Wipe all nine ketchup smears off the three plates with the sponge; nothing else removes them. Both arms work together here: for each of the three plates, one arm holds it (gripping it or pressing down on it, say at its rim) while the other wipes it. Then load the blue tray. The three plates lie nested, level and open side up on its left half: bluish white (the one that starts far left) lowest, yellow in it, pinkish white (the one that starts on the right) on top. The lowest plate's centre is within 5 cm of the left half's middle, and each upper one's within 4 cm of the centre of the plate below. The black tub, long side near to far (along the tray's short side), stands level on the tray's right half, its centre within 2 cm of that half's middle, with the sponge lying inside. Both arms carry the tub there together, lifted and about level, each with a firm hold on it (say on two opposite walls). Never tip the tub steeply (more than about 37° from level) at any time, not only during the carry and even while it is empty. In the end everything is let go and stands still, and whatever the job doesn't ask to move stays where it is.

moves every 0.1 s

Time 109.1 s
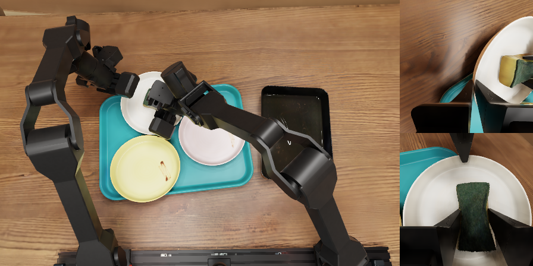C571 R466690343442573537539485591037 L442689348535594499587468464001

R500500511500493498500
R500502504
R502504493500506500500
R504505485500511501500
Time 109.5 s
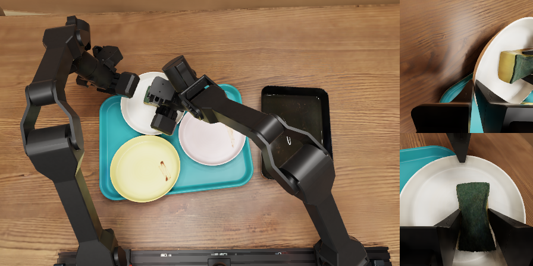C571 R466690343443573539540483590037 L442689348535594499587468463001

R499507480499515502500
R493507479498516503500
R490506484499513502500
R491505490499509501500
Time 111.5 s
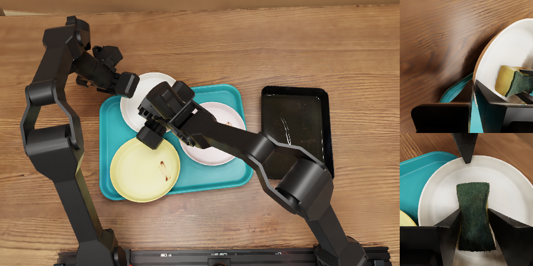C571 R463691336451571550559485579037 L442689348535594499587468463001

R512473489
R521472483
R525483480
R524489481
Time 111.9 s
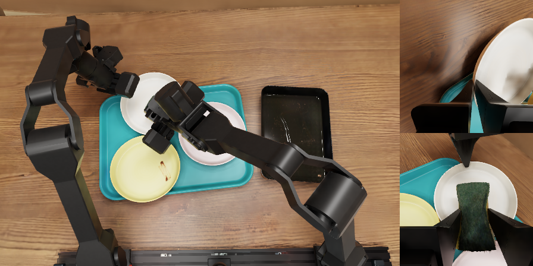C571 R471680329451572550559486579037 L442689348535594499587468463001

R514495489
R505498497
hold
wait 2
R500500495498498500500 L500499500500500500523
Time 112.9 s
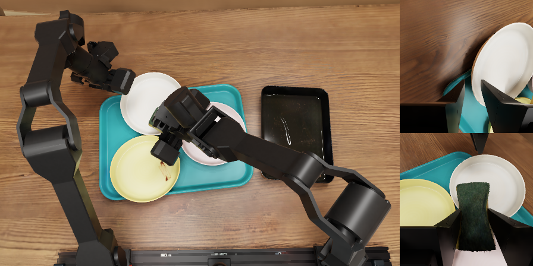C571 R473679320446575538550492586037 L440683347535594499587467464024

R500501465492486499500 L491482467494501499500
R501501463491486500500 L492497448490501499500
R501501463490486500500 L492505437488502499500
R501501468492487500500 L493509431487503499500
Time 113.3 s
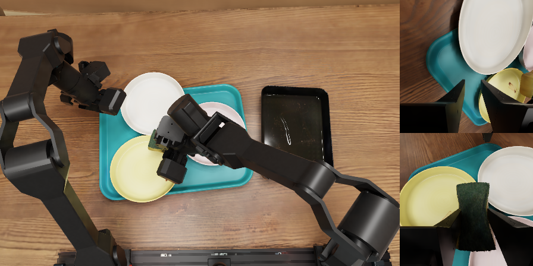C571 R473679306441579518533504594037 L437681326536592485586461466024

R501501472493489499500 L494508432488503499500
R501501480495492499500 L495506446490502500500
R500500486497494500500 L496505460493501500500
R500499493499497500500 L498502480497500500500
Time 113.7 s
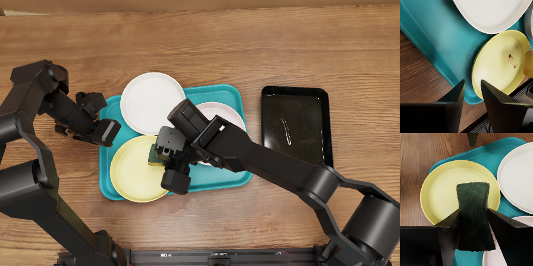C571 R473679298440580506523510597037 L435683307536589474585457469024

R500500497 L499500493
hold
hold
hold
R495503501 L503509498
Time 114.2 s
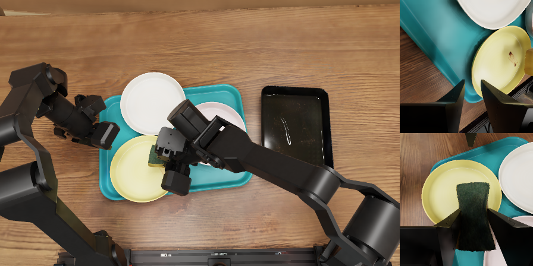C571 R473679298440580506523510597037 L435683306536589474585456469024

R490505502 L506517495500500499500
R485508503 L508519494
R482510503 L506517495
R481511503 L506515496
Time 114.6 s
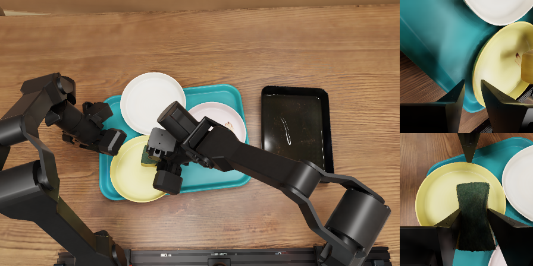C571 R467683299440580506522509597037 L438690304537589474584456469024

R481512503 L506514496
R484511502 L503508498500500500477
R488511501 L501503500500500500477
R493511500 L500500501500500500491
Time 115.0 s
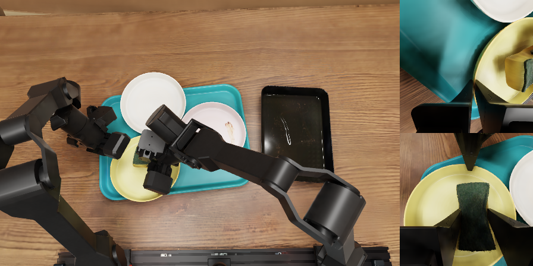C571 R462687300440580506522509597037 L439692303537589474584456469001

R496510501
R499510501
R500510500
R500510500
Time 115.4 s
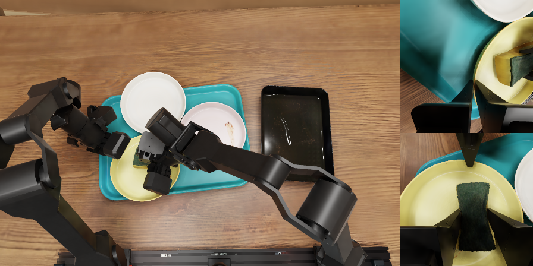C571 R461691300440580506522509597037 L439692303537589474584456469001

R501510500
R503506496500501499500
R506504491499503499500
R508502483499506499500
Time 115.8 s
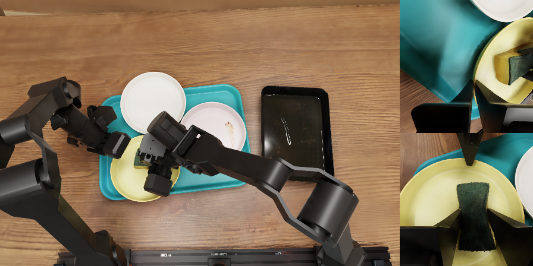C571 R462691299439579509525508596037 L439692303537589474584456469001

R508502476499507498500
R500503476498507498500
R493503480498507498500
R495503487499504498500
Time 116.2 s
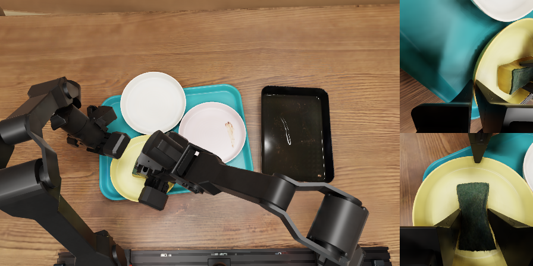C571 R461690292442580515535508593037 L439692303537589474584456469001

R499504493
R506505503499497499500
R511505510499494500500
R507505517499492500500
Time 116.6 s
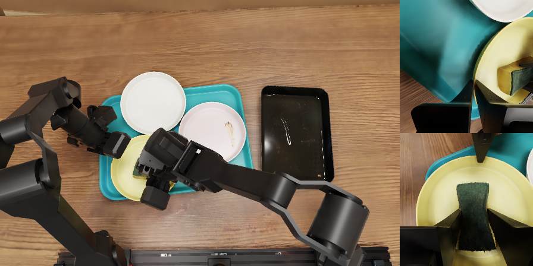C571 R462691293440579511530510595037 L439692303537589474584456469001

R501507522500492499500
R496506519500494499500
R496505513500496499500
R501505501499500499500
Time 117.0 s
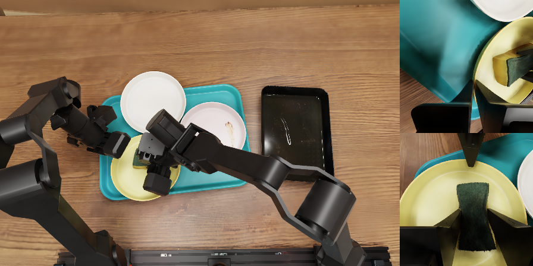C571 R461691300439579507522509597037 L439692304537589474584456469001

R506504492499502499500
R508503483499506499500
R508502477499508498500
R500503476499507498500
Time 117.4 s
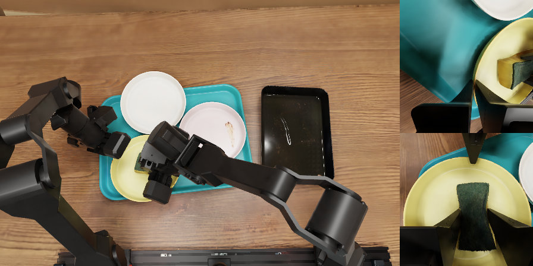C571 R463691296440579512530508595037 L439692303537589474584456469001

R493503479498506498500
R494502488499504499500
R499504493
R507506503499497499500
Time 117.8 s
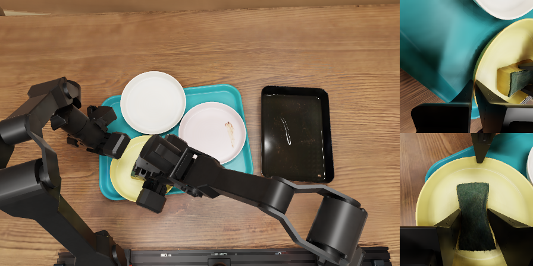C571 R461691291441580515535508593037 L439692303537589474584456469001

R512505510499494499500
R507505517499492500500
R501506522500492499500
R497506519500494499500
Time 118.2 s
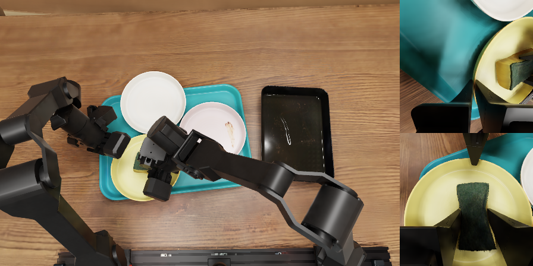C571 R462691298439579508524509597037 L439692303537589474584456469001

R497506513500496499500
R499492506
R501479500
R514473497
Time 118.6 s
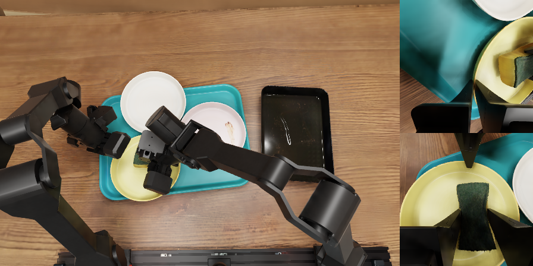C571 R462689300441580506523509597037 L439692303537589474584456469001

R524470496
R530479496
R529486496
R516493497
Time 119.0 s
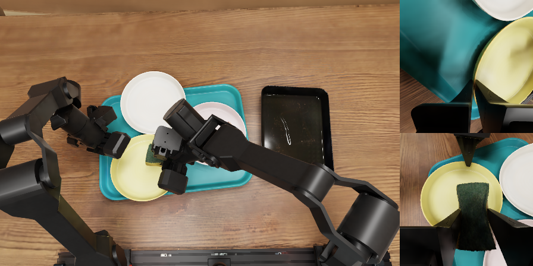C571 R473679299440580507523509597037 L439692303537589474584456469001

R505497498
hold
hold
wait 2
R515501504501505499500
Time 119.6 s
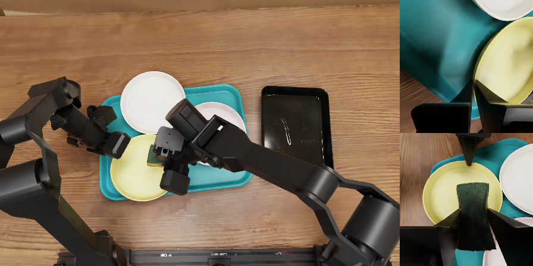C571 R473679298440580506522509597037 L439692303537589474584456469001

R529502506502510499500
R549504510503518500500 L500487500502500500499
R561504514504524500500 L499474500503499500499
R568505514505526499500 L500462503505498500499
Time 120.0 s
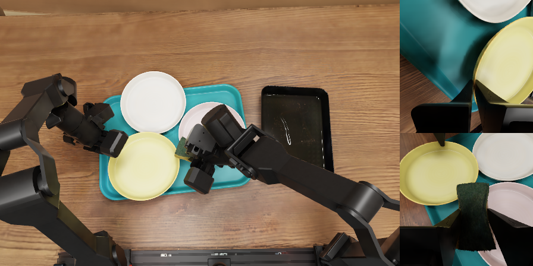C571 R494679303445580526547504588037 L439686304537590477585457468001

R567504514505526499500 L501458506506498500499
R554503511504521500500 L501471525507497500499
R540502508503516500500 L502485541507497501499
R519500504502507500500 L503496556508497501499
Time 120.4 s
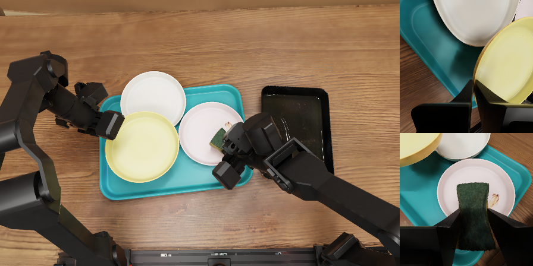C571 R514680306456578543569499573037 L439676315537592487586461468001

R507500502 L504500563509497501499
L504502566509497500499
L503502566508496500499
L503501552506497500499
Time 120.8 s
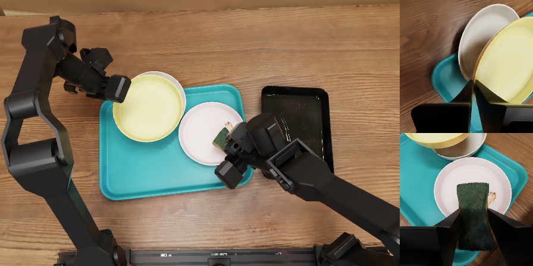C571 R515680307456578544569499572037 L441677341537593499588465467001

L502501538505498501499
L502501519
L501500507
hold
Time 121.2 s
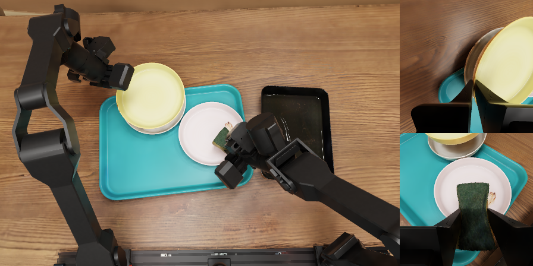C571 R514680307456578544569499572037 L441678347536593502588466467001

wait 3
L499507499
L500515499
L500518499500500501499
L500518499
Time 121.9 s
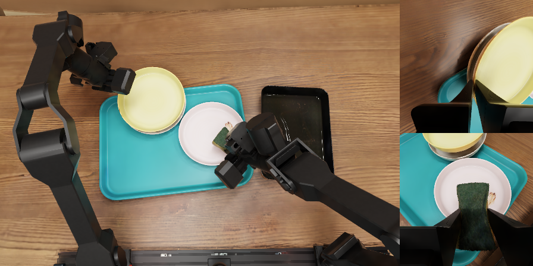C571 R514680307456578544569499572037 L441683347536593501588466467001

L500510500500500502525
L500503500500500501525
L500499501500500500520
hold
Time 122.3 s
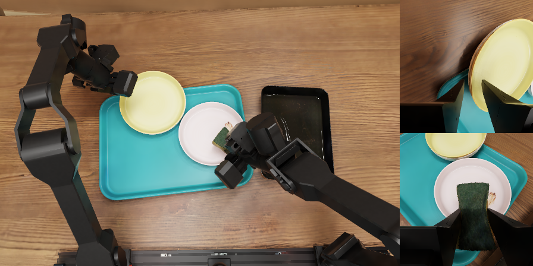C571 R514680307456578544569499572037 L441685347535594501589467468026

hold
hold
hold
L500507501499500497500
L501514503499501493500
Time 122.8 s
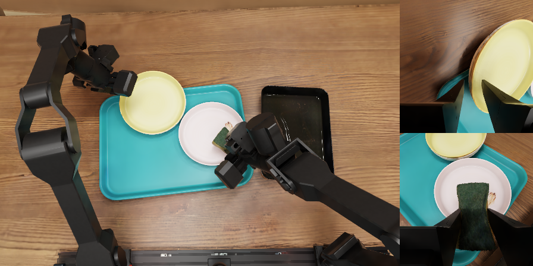C571 R514680307456578544569499572037 L441687347537593500588465468026

L501511502499501494474
L501504501499500498474
L500499501500500500489
hold
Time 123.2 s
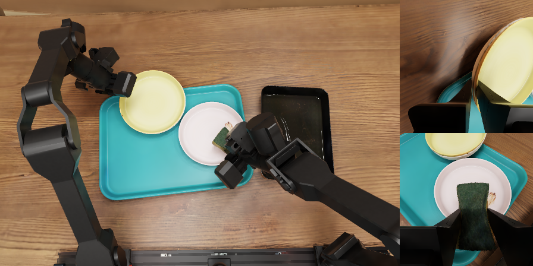C571 R514680307456578544569499572037 L442689347540592499587462468004

L497491494499502500500
L495483488498504500500
L487489469494510500496
L479499454490515501496
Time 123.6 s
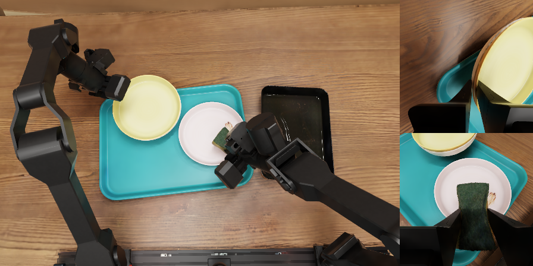C571 R514680307456578544569499572037 L439685343540591494584461464004

L478505454489516501496
L482504461491513501496
L491501479496507500496
L497500493
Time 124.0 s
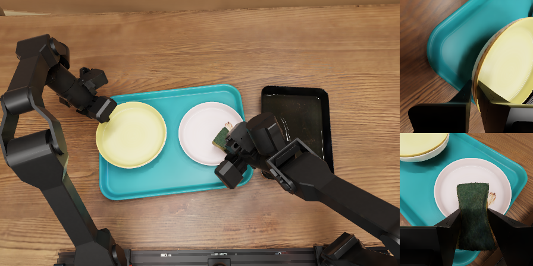C571 R514680307456578544569499572037 L432686327537590476577456454004

hold
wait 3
L500506500
L500513500
L500517500
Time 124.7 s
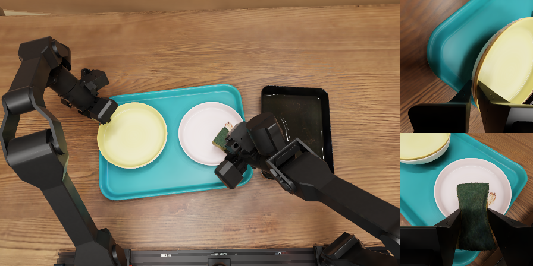C571 R514680307456578544569499572037 L432688327537590477577457453004

L500517500
L500509500499500500517
L501503499499500500517
L501500500500500500515
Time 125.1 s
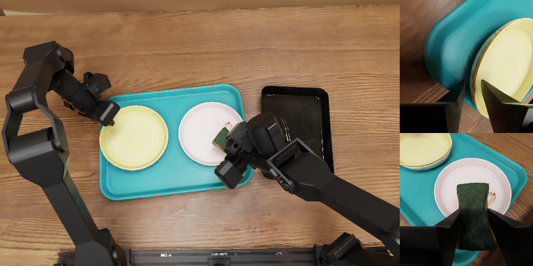C571 R514680307456578544569499572037 L432692327537590476577456454022

hold
hold
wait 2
L498487501
L496474502
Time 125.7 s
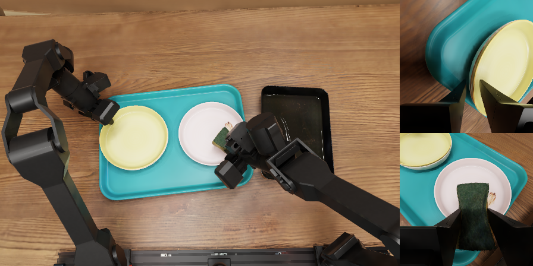C571 R514680307456578544569499572037 L432691327537590476577456454020

L506469504
L517473504
L540486505
L556497506501500501500
